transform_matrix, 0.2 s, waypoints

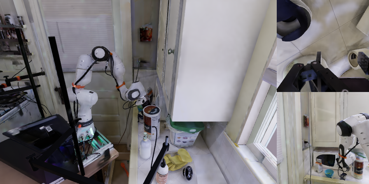R 471 -278 80, 16 -43 -89, 86 -37 34, 68. Camera -361 -999 892, 60 65 -46, 73 -68 0
matrix: 0.475 0.864 0.164 0.471 0.823 -0.372 -0.429 -0.278 -0.310 0.339 -0.888 0.080; gripper: 0.068

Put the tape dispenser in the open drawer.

matrix: 0.172 0.984 0.051 0.448 0.969 -0.159 -0.186 -0.235 -0.175 0.082 -0.981 0.093; gripper: 0.088
